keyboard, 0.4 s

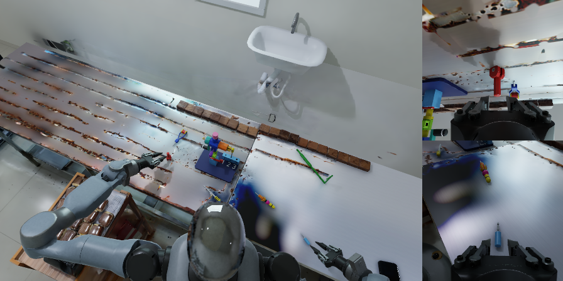R 474 1182 254, -36 69 62, 85 -3 52, 29. L -231 1156 691, 59 50 64, -74 0 68, 30. Camera 1229, 1 83 56, 100 -2 0

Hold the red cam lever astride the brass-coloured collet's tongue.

R> d4 f2 s2 x1 L> x1
